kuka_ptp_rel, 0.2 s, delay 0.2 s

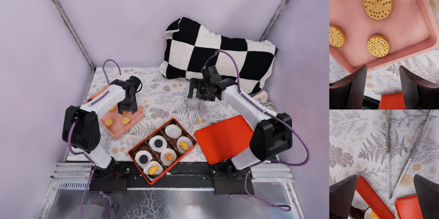R joints 21 91 73 -36 0 26, 364 -148 164, 56 21 -80, 0 -97 -25, 89. L joints -20 97 73 -58 -18 -31, 302 238 108, 24 27 -93, 23 -95 -21, 48. Camera -122 12 857, 51 2 -86, 1 -100 -2

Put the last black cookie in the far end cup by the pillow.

L: PTP_REL {A1 5.28, A2 2.78, A3 2.71, A4 0.36, A5 -3.21, A6 -8.72}
L: GRIP(52.3)
